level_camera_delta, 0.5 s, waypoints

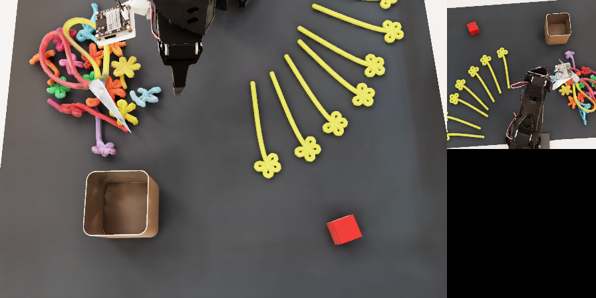R -58 485 217, -11 95 -28, -16 26 95, 26. Camera 561, 0 97 24, 100 0 0

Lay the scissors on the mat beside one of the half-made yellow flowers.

R448505483502562486499
